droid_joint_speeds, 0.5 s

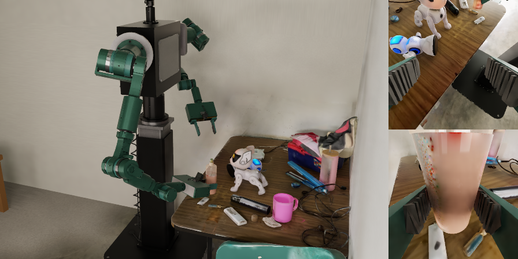R joints -101 63 45 -78 8 -24 4, 286 -125 95, 49 83 -27, 86 -51 0, 47. L joints 128 72 -52 -121 14 35 -6, 168 245 193, 42 -58 -70, -81 -58 0, 80. Torso joints 30. Base. Camera 688 -1683 936, -27 90 -34, 96 29 0

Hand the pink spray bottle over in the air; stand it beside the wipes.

[0.28, 0.30, -0.34, 0.13, -0.18, 0.22, 0.03, 0.56, -1.11, 0.10, 0.59, 0.11, -0.66, 0.75, 0.22, 0.00, 0.000, 0.000, 0.000, -0.002]
